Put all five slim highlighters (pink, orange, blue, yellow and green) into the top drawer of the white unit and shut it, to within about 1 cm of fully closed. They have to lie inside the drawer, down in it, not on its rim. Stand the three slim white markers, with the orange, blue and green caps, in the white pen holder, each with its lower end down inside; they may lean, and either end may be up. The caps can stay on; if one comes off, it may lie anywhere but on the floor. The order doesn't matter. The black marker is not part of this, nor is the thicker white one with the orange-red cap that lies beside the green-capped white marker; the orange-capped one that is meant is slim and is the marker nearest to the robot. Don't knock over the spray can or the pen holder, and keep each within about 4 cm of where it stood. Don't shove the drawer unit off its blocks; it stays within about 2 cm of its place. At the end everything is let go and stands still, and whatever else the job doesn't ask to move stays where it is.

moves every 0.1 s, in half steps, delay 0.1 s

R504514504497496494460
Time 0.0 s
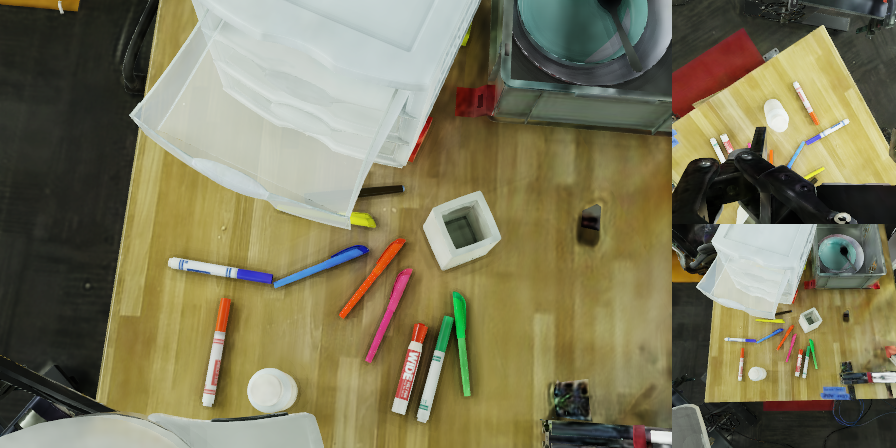C576 R471616236482598498421487560083e375552185

R507530509496490485460
R512550515490486479460
R516556516491484477460
R524560519488484479461
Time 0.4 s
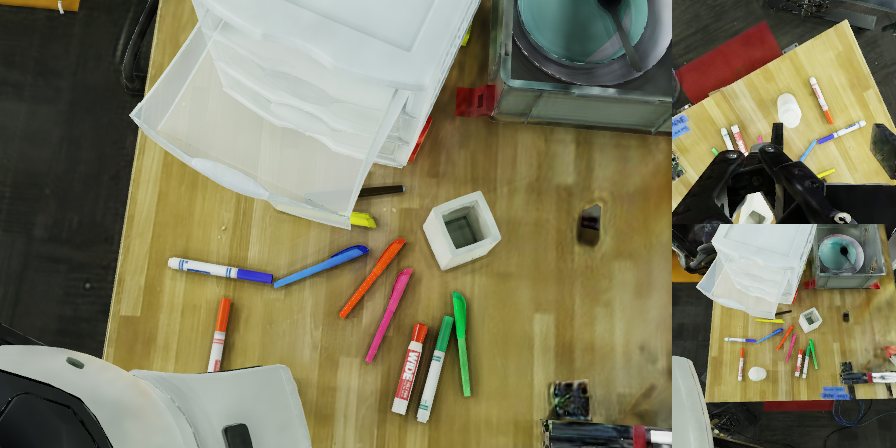C576 R473623239492599492416498554056e373552184

R526562521488484481470
R536570522486482484479
R545578529485480486489
R561594533487478490500
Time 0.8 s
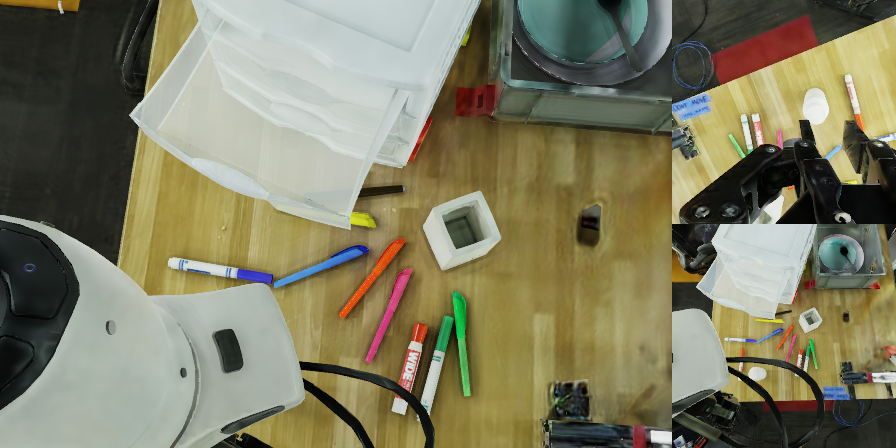C576 R479636243507598483410513542022e376552188

R569602534489478495500
R579606531492478501500
R585606532493478505500
R591602531499480508500
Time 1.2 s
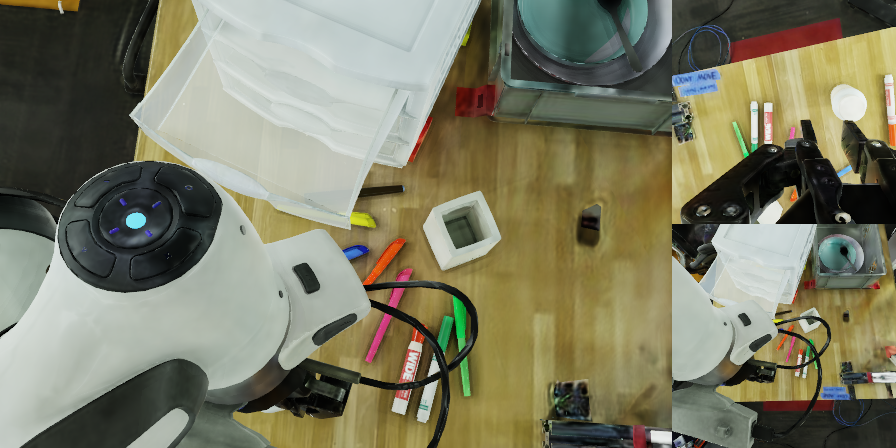C576 R493658250512597477405518525021e390554201

R591602531505482511500
R594600527509482511500
R593600529509482513500
R591602531509484511500
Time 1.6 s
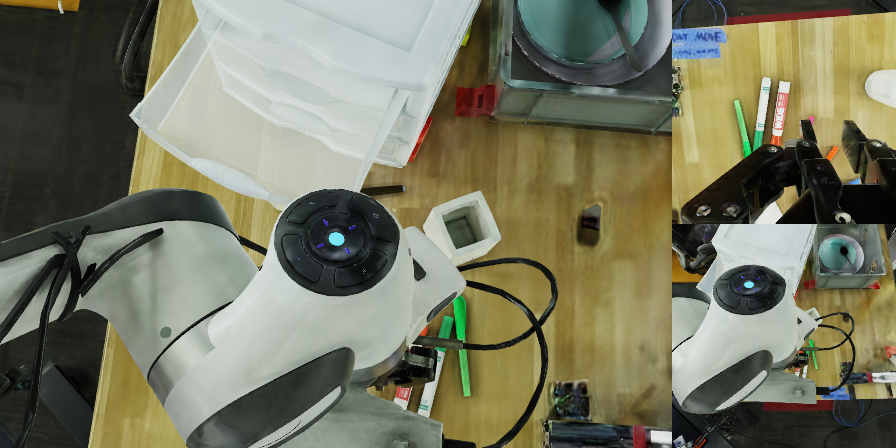C576 R511680255508598481401510512021e410563217

R593602531511484509500
R596600527515484508500
R594600527517484508500
R584588524517488508500
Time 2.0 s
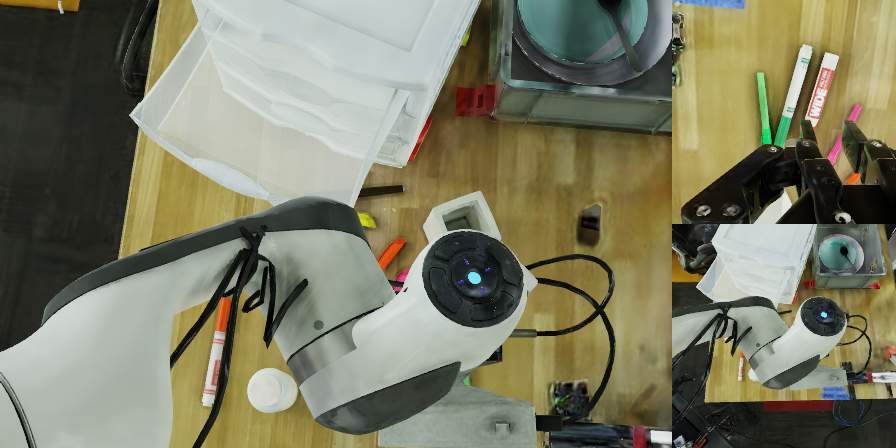C576 R530701260503599490400503500021e429580225

R574578523515490506500
R551548516512492503500
R533528512508494503500
R511508507
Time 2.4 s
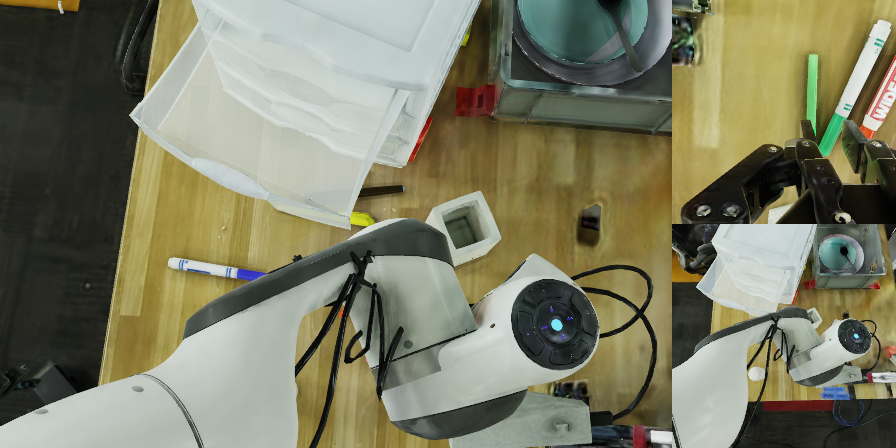C576 R543716263501600499400501494021e442596225

R504500504
hold
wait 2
R499510494
R499522490
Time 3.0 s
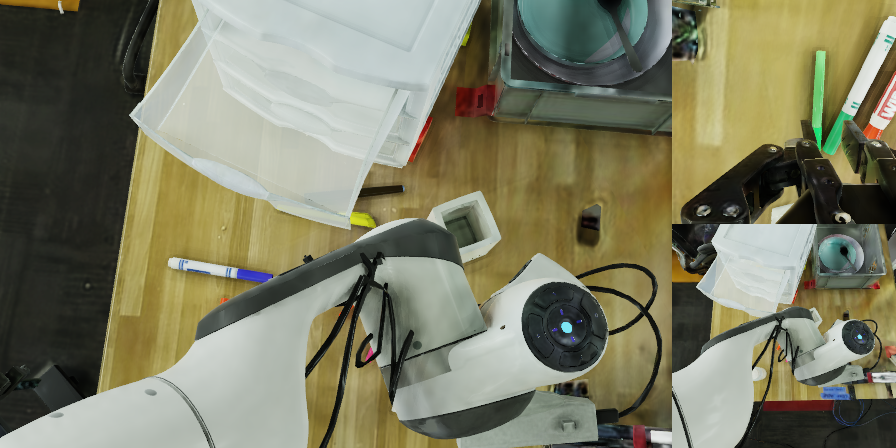C576 R543717264500600500400500493021e443598225

R501540488
R505550493
R504554498
R504554502
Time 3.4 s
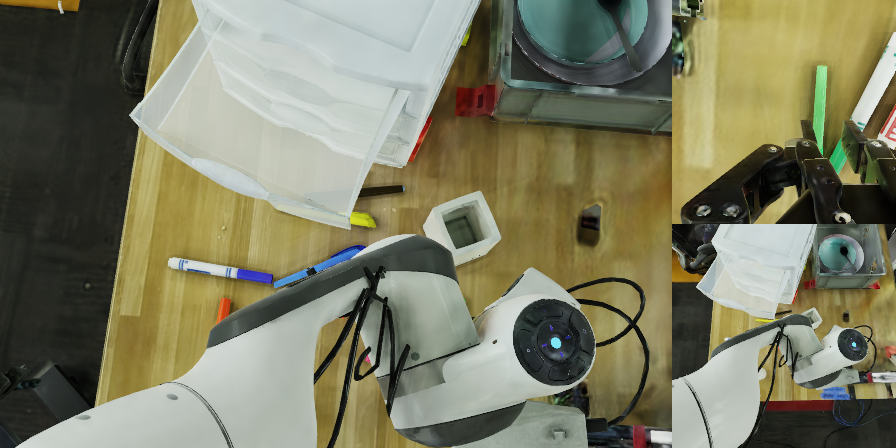C576 R543725262500600500400500493021e444602225

R502540502
R504528502
R504512500
R504508502
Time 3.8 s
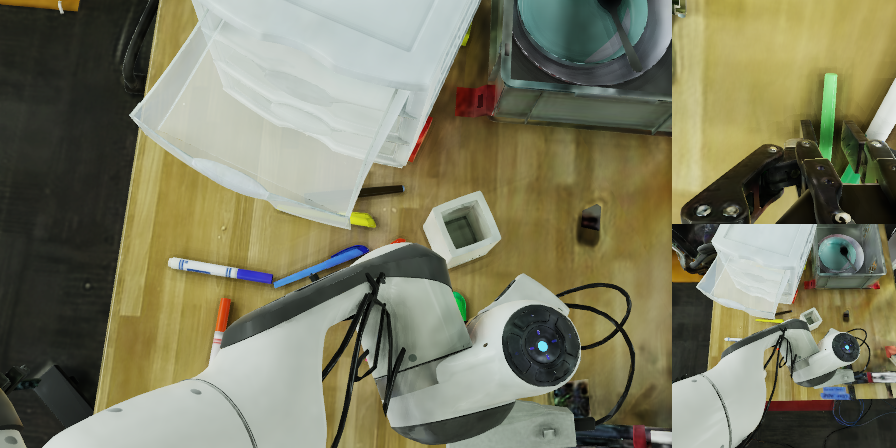C576 R543732262500600500400500493021e446606225

R502506500500500500478
R502506500500500500478
R500506500500500500481
R498508500500500500490
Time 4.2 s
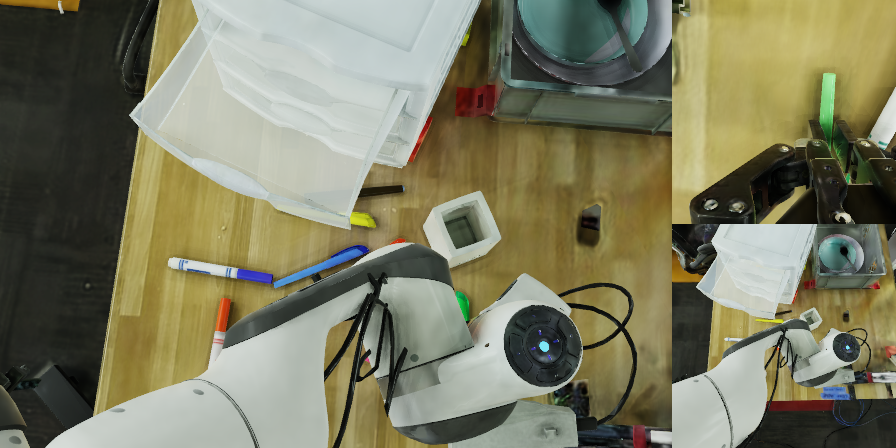C576 R544733262500600500400500493009e446607225

R498508500500500500491
R498508500500500500491
R498508500
R498508500
R498506500
R498508500
R498508500
R498508500
R498488500
R498470500
R498418504504500500491
R499380506508500501491
